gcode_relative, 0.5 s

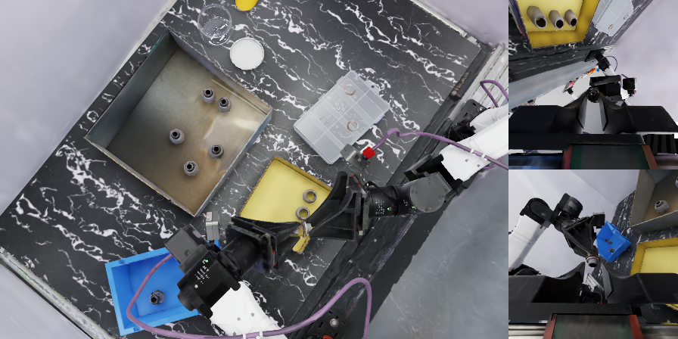R 188 94 235, 75 66 3, 37 -37 -85, 38. L 216 130 234, -18 -75 -64, 52 -62 58, 26. Camera 274 166 1027, 8 -11 -99, -80 -59 0

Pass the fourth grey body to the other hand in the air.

T1 G91 G1 X0.0 Y0.4 Z-0.3 A-0.1 B-0.1 C-0.2 S0.0
T2 G91 G1 X0.0 Y0.0 Z0.0 A0.0 B0.0 C0.0 S0.0
